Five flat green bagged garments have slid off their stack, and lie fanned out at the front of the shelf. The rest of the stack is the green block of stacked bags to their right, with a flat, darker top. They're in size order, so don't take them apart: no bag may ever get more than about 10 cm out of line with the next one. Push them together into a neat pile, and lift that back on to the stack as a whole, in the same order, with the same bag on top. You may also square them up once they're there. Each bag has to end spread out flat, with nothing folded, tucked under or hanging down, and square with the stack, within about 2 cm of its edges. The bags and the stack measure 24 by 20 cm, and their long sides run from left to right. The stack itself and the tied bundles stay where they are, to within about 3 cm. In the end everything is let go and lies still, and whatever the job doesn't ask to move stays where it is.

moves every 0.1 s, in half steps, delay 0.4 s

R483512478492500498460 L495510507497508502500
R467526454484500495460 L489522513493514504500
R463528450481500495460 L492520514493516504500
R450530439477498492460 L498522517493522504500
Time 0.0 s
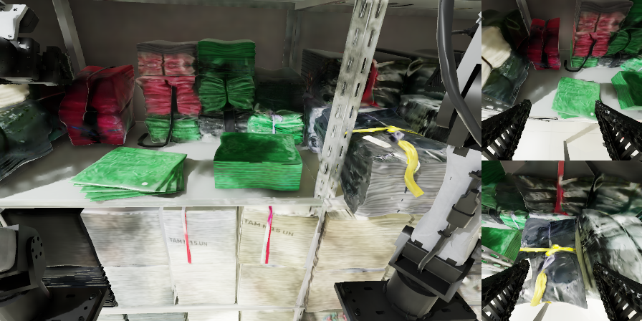C530 R607532380498554584600498503094 L398531371494552585600501506094

R442534434476496490460 L503520517495526503500
R433546425473494492474 L501516513496526505500
R444538442476494495491 L505508509497522504500
R438536450480488493500 L506508510497524504500
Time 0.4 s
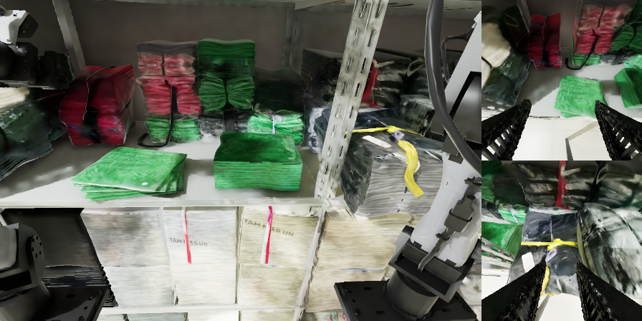C530 R605534376500558581600496503036 L396534373496556583600502504094

R430540457482482492500 L507508512497526504500
R415544451482478489500 L502512515495526503500
R435530458486484492500 L506504510497522504500
R433526467492480491500 L504500511499522503500
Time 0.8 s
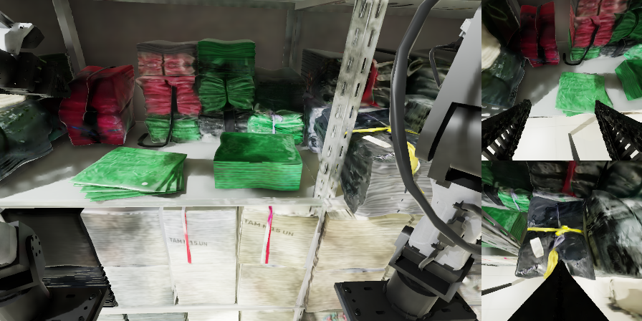C530 R598538368503565576600491504000 L394538375501559580600503496094

R429528476494476490500 L501498511500524504500
R421532478494472490500 L499502514497526504500
R420526481498472488500 L500508516495528503500
R424522483500474488500 L502510515495530503500
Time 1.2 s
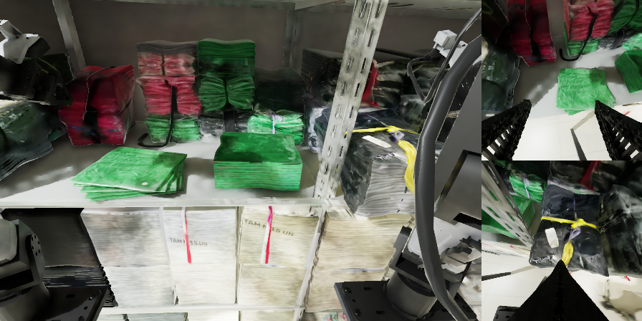C530 R587542363499569573598486515000 L392543377507563577599504488094

R439518489501478490500 L502506512497528502500
R442514496506480490500 L501510511495528503500
R444512502509482488500 L502510512495528503500
R444506502511482487500 L502508512497526502500
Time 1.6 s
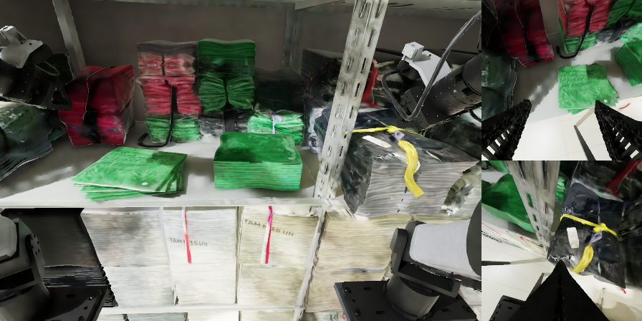C530 R572546360489571570592481534000 L390546380512566574597506479094

R447502504514486488500 L501510511496526500500
R449502511515488489500 L500512512494528501500
R449502511516488491500 L501510511494526501500
R444502515515492494500 L501512511493526499500
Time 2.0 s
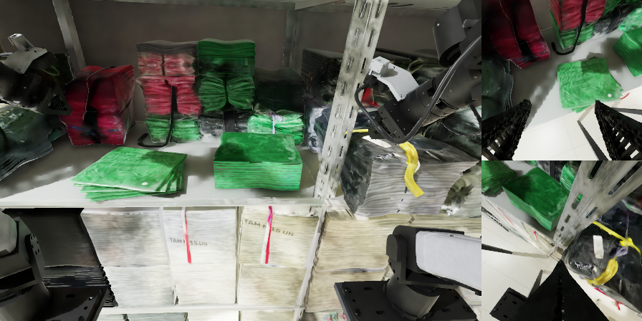C530 R558551357478572565582477553000 L388549383518570569595508468094

R440500520515492494500 L504514507495526498500
R429506521513490495500 L502512508495526498500
R454502524511498499500 L506508503495520496500
R451502523510500501500 L506506503495520496500
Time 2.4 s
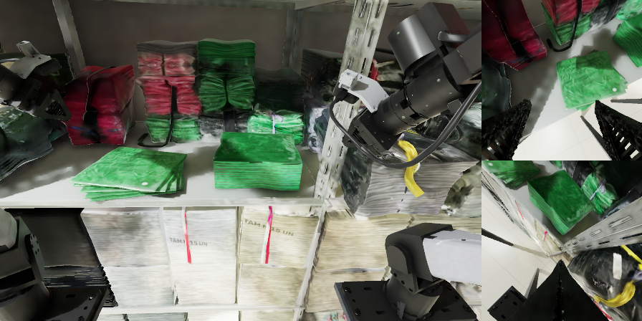C530 R546554355471573562569471566000 L386553385522574564591509459094

R442500523511498503500 L506508506494522497500
R419506518509490504500 L503512510493524495500
R439506518509496504500 L505510504494518494500
R438504521508500507500 L507512501492518493500
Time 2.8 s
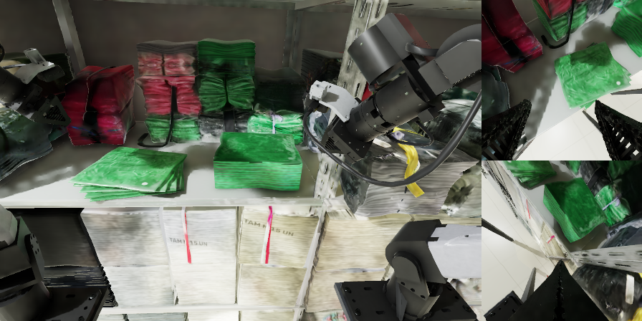C530 R536558354468574559559467573000 L384556387526577559586509450094

R432502522508500509500 L505510502493520495500
R415504520506496510500 L502514508491522496500
R434502521506498510500 L505514502492518493500
R431500520505500513500 L506518499490518494500
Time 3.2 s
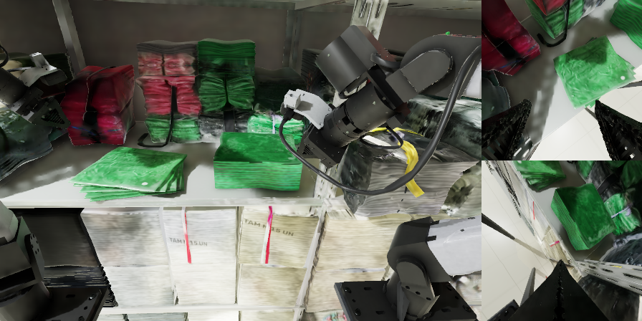C530 R526562355465575556553466578000 L383559390529579555582510443094

R426496519506498515500 L506516499488520495500
R409502517504496516500 L502518503489522497500
R427496518505498513500 L504516500488518495500
R423490518504498516500 L506520494486518496500
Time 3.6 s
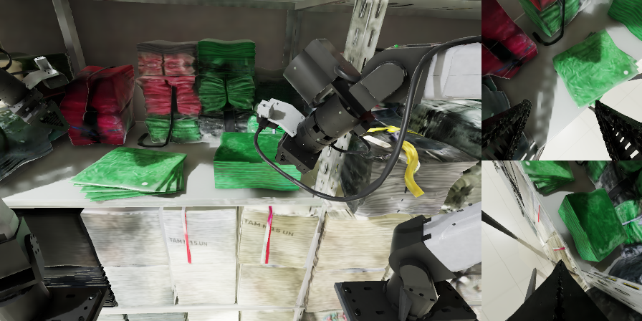C530 R516566356464576553549467581000 L381561392531580550577510437094

R414484519505496518500 L504520495486518496500
R397490517504494519500 L502524499485520497500
R415480516505496520500 L506522494486516496500
R412476515503496521500 L508524493486518496500
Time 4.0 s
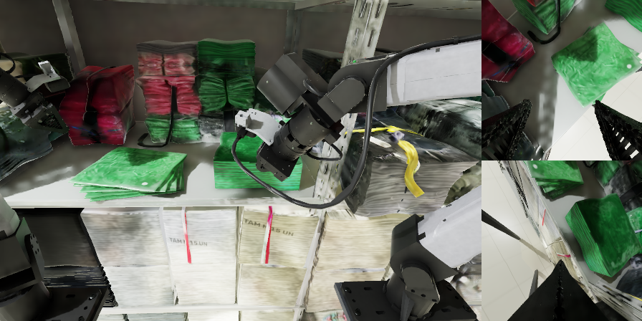C530 R506571357462578550546469583000 L379564395534582546572509431094

R403476516504494523500 L509524492485520497500
R386484514501490522500 L508528498485522497500
R408484508502492520500 L513524495485518494500
R408482508500492521500 L517528490484518495500
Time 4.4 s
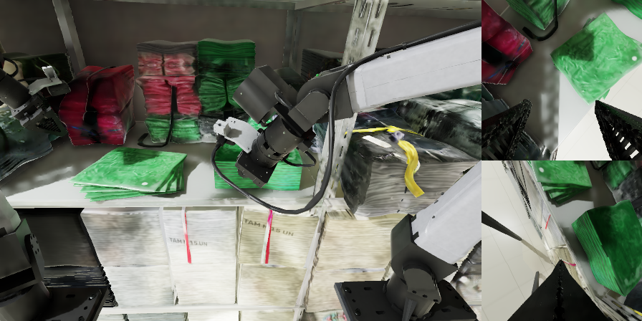C530 R497576358461578548544470585000 L377567397535584541567509426094

R402480509500492521500 L516528491484520495500
R384488510498490522500 L513532495485522497500
R407488506499492519500 L515528494485518494500
R408490504498490517500 L517532490484520495500
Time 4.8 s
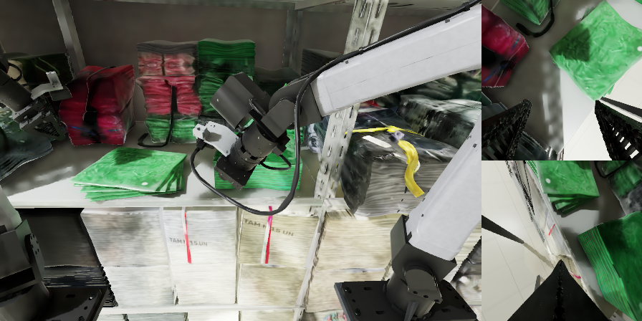C530 R486579360457578546542472586000 L375571398535586536561508421094

R402488505496490518500 L517532490484522495500
R385490507497488520500 L517536493485524497500
R408490504498490517500 L520532486485518494500
R411494502498490517500 L521534484484520495500
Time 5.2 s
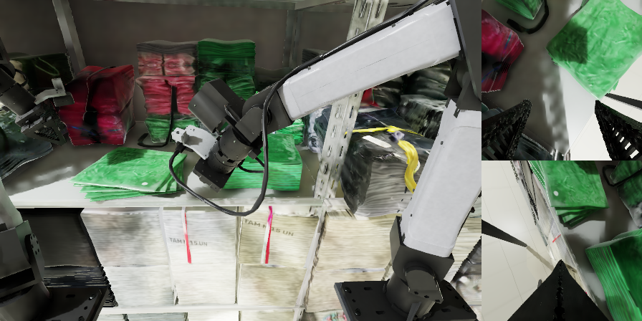C530 R475582361454578543539474588000 L374575400535588531555507417094

R405494503497490515500 L522536486485520497500
R387500504496490518500 L521546488485524497500
R409498501497490515500 L522538486485518494500
R414504498499492514500 L518540487486520496500
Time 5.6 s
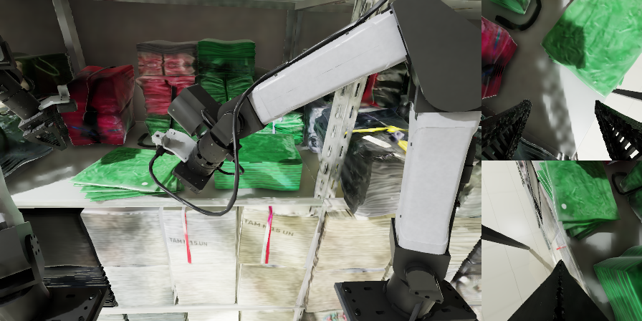C530 R464585362450577539536477590000 L373579401535590526548507413094

R411508502498494513500 L516542488487520498500
R399512504499494514500 L517546490488522500500
R416510501498496513500 L518542492489518497500
R428510499500496512500 L517538493490518499500
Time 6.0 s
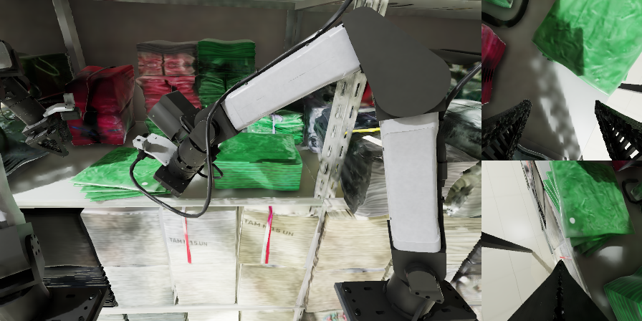C530 R453589363447577536533480592000 L373584401535591521541505409094

R434502501500498512500 L516538491489516497500
R433500503500498512500 L516538491489514497500
R440502499501498511500 L516536491491514496500
R449502499500498509500 L516530491491512496500
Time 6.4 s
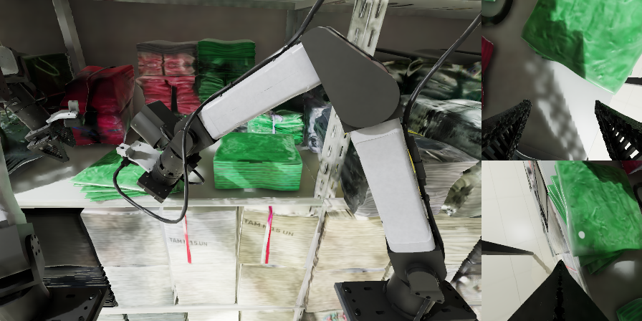C530 R443594364446577534532481593000 L374588401534593516534504406094

R455502498500500509500 L517528490491510496500
R456498499500500509500 L519528489490510494500
R459498500500500509500 L521528488489510492500
R461498499500500509500 L520530486489510492500
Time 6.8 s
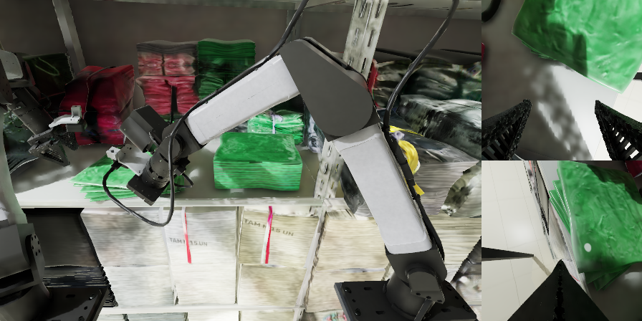C530 R437596365445576534531481593000 L373592402533593514529504404094

R461502499500500509500 L520530486489510492500
R467500498499500507500 L520524486489508492500
R469496497502500508500 L520522486489506492500
R473490497502500508500 L520520486489506492500
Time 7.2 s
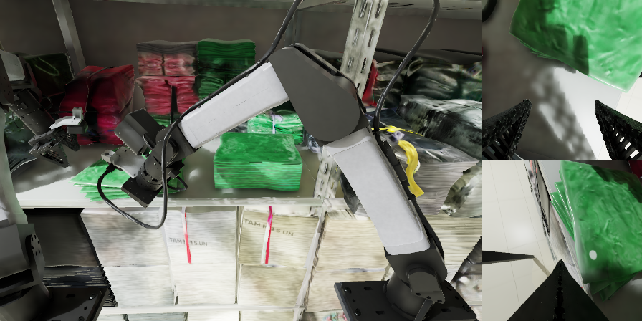C530 R434598365444576533531482593000 L373593402532594513526505404094

R474490499502500508500 L520520486489504492500
R474490499500500509500 L520518486489504492500
R474490499500500509500 L520518486489504492500
R478492498501500506500 L519516485491504492500
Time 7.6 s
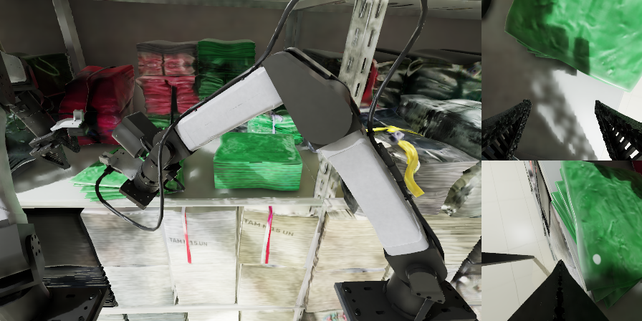C530 R432599365444576533531482593000 L373594402532594513525505403094

R485494497 L514508485492502493500
R493498499 L511500487494502494500
L509498488495500496500
L507498492
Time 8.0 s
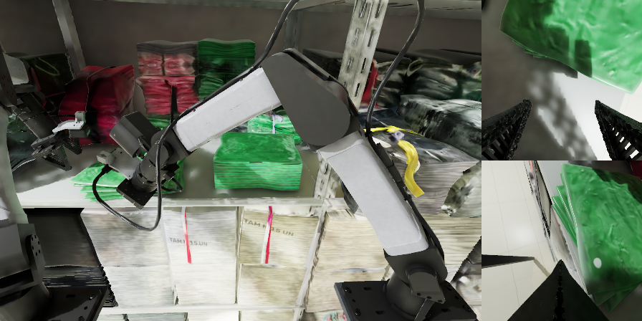C530 R430598365443575533531482593000 L374596402532594511524503403094

L506498494
L505498497
L503500498
hold
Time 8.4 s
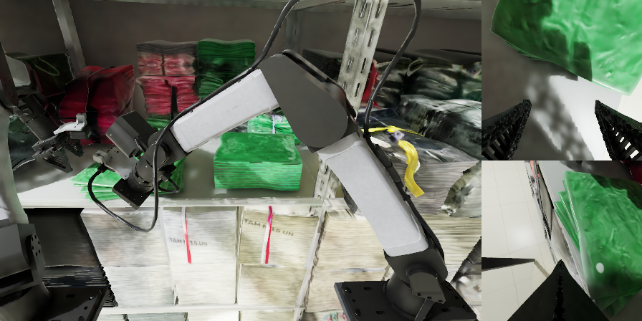C530 R429598364442574533531483593000 L375597401534594508523500403094

hold
hold
L501496502
L499496503
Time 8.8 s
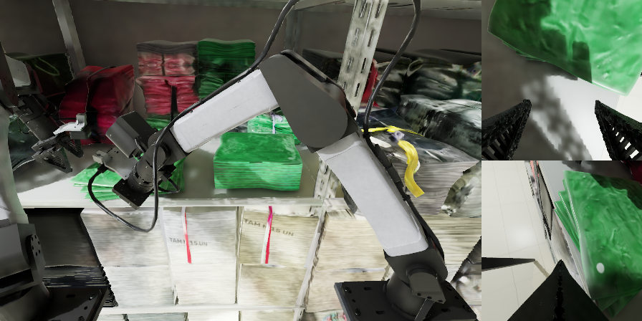C530 R429598364442574533531483593000 L375597401534594507523499403094

L499496503
L499496503
L497496504
R501506506 L501508502501502502500
R505514513 L505522502
R506520522 L510532497
R508524530 L512534500
R509520536 L509522504507502505500
R509516536 L507506508513502507500
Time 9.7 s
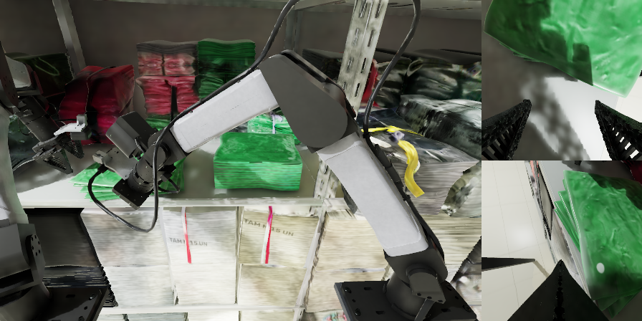C530 R429598364442574533531483593000 L376598400536593506523498403094

R514508524501490502500 L507492505514500508500
R516500516501484502500 L510484501514500508500
R520498507501478502500 L513482499511500508500
R527502499500476500500 L513482502511498508500
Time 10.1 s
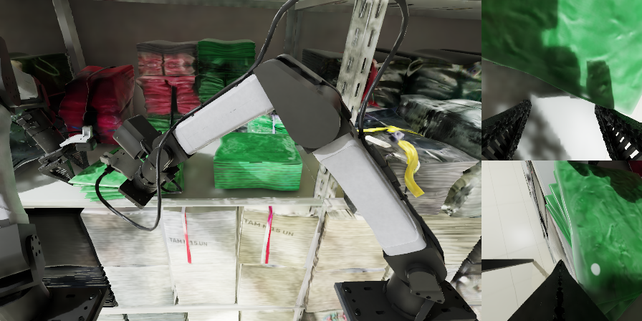C530 R430601369443575535534483593000 L380605396538592501521493403094

R529498495500476500500 L509482504510498506500
R518484492501480502500 L502482508508498507500
R514472492503482505500 L500482509508498507500
R514464492504482507500 L504482507508496507500
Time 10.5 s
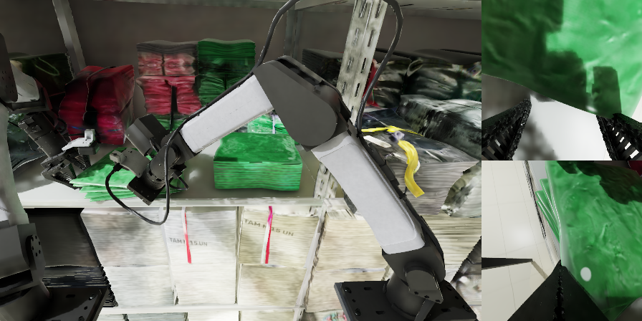C530 R432603374441574532530483594000 L383606393538592503520494402094

R519464494503480505500 L506482503508496507500
R521460497503482505500 L506482503508498507500
R512452498504486507500 L502482508508498507500
R508452493504488507500 L498482513510498506500
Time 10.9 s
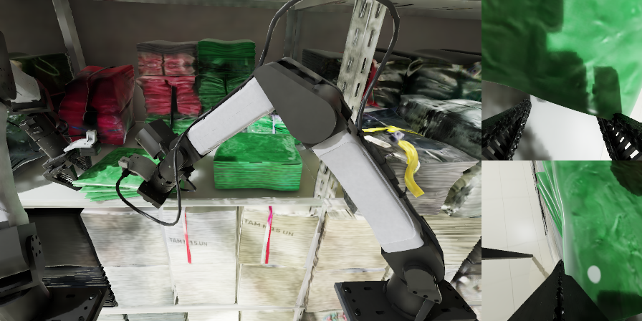C530 R435607374441576527523484596000 L385606392538592503520495402094

R505454493504490507500 L494482515510498506500
R507456492504492507500 L494482515508498507500
R508456493504494507500 L492482514508496507500
R506456494504494507500 L493482513508496507500
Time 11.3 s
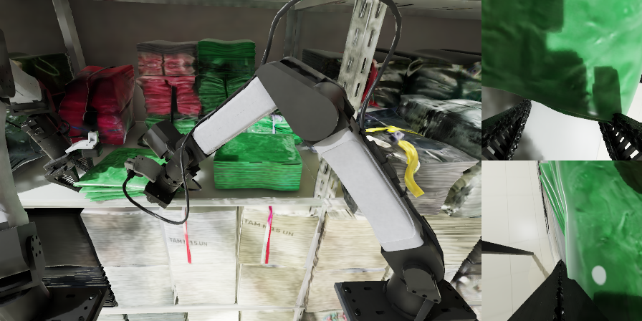C530 R437608374440577523518485597000 L387606391538592503520495402094

R503458496504496507500 L493484513508498507500
R500470500503496505500 L493486513507498505500
R502490499 L494492510505500504500
R503506498 L494498506
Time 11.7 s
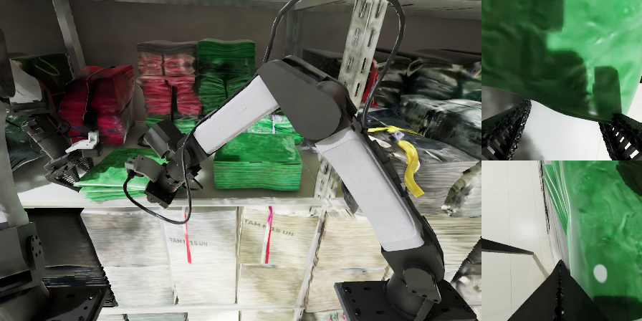C530 R438607374439576523516484597000 L387605391538593503520495402094

R505514497 L495500503
R503512498 L495500503
R502508499 L497500502
R500506500 L497500502
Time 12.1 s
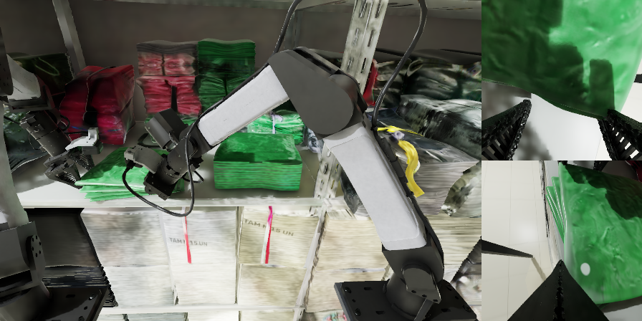C530 R437601374436573523515483597000 L387604392536593506521498402094

R500506500 L497500502
R500506500 L497500502
R500506500
R500506500
R500506500
R500506500
R500506500
R500506500
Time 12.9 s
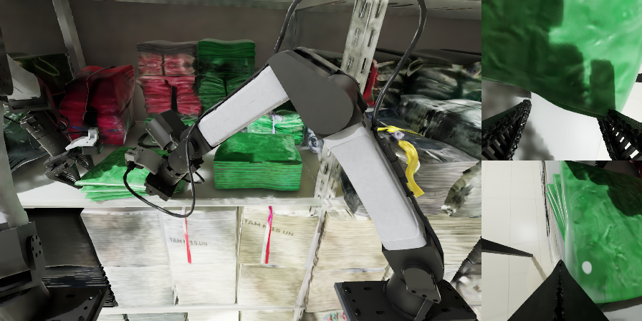C530 R438601374436574523515483597000 L386604392535593507521499402094

R499506498
R511508503499494498500 L510500501
R520510507500488500500 L519500501
R529512511499482498500 L528502500
R535514513499478498500 L533502497
R524506505500482500500 L530504492
R520504498500482500500 L528506489498496497500
R516504496500482500500 L525508488497496495500
R518502499500482500500 L527508487497496495500
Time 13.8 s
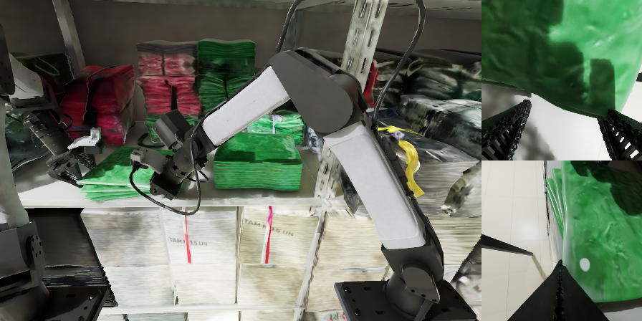C530 R440603376436574520511483598000 L388603393534594507520500402094

R521504500499484498500 L528508489497498495500
R521504500499486498500 L530508488496498493500
R521506500496486497500 L529506486496498493500
R520506498496486497500 L527506487496496493500
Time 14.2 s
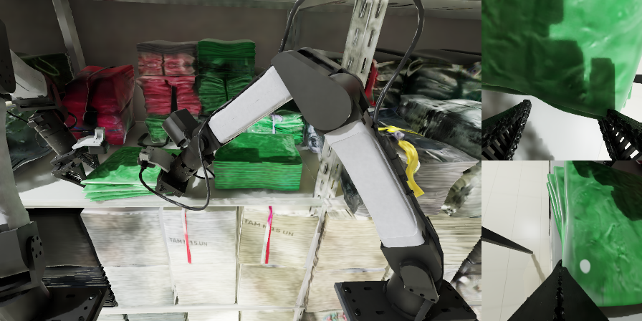C530 R442603378434573515504483598000 L390603393533594508520501402094

R516506496496490497500 L524506486496496493500
R512506493498492497500 L523506487496498493500
R509506492498496497500 L521506488496498493500
R508506491495496496500 L520506486496498493500
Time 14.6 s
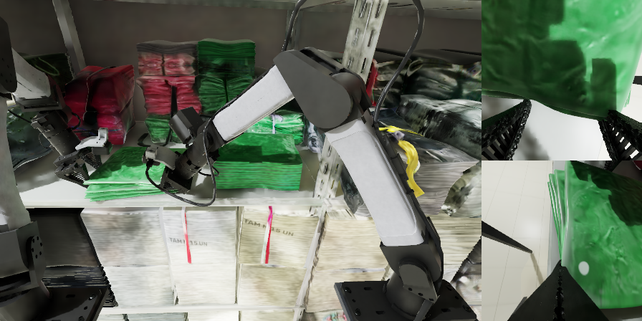C530 R444603380432573512498482598000 L392603393533594508520501402094

R508506491495498496500 L521506488496500493500
R508506491495498496500 L521506488496500493500
R506504494 L519506489496500493500
R504502495 L516506488496500493500
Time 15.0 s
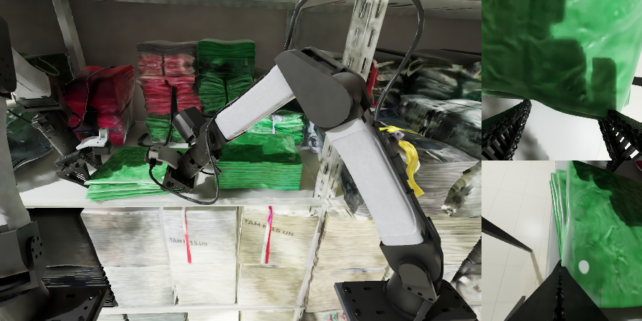C530 R445603380432573510495482598000 L392603393532594508521501402094

L514504492497500495500
L512502493497502495500
L509502495
R499496503 L508502493
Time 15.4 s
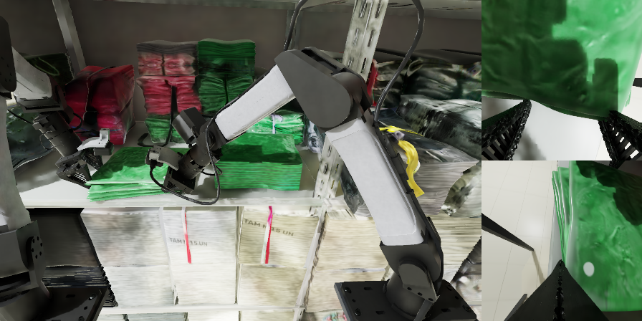C530 R446604379433574508494484599000 L393604392532594508522501402094

R498496501 L506502494
R499496503 L506502494
R498496501 L506502494
R498496501 L504502495
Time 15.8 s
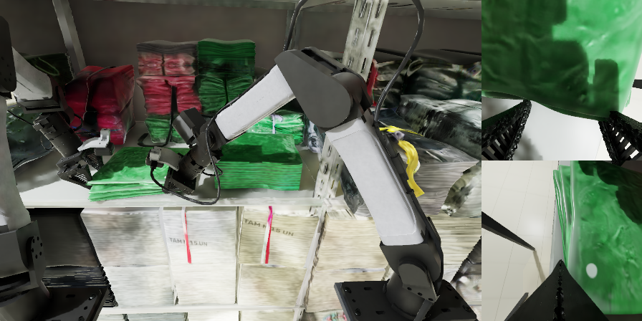C530 R446604379434574508494485599000 L394604392533594508522501402094

R498496501 L503502494
R498496501 L502502495
R498496501 L500502496
R498496501 L500502496
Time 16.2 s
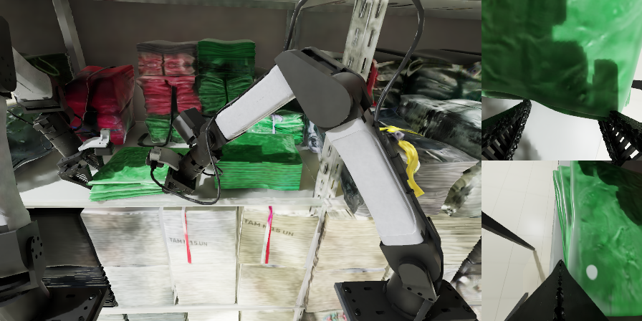C530 R446604379434574508494485599000 L394604392534594508522501402094

L498502497
R498496501 L498502497
R498496501 L498504497
R498496501 L498502497
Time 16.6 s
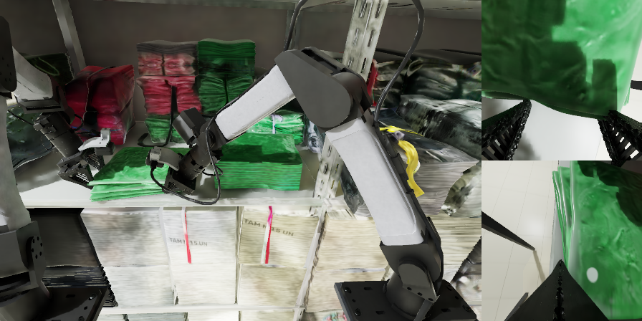C530 R446604379434574508494485599000 L395604392535593508522500402094

L496502497
R498496501 L496502497
L496502497
R498496501
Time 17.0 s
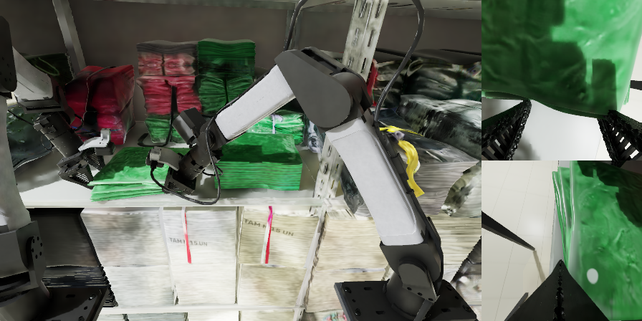C530 R446604379434574508494485599000 L395604392535593508521500402094

R498496501 L497502499
hold
L469500494
L444496490
L445458501502500495500
L452426520506502490500
L491402549509506483500
